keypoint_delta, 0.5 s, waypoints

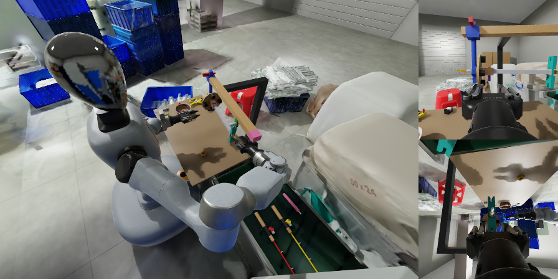R 154 657 572, -35 33 88, -93 -1 -36, 43. L -78 719 844, 93 -2 37, 37 1 -93, 40. Camera 1304, 0 76 65, 100 0 0

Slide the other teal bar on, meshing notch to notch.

R517497456507500501498500499 L500500500501500495498500504
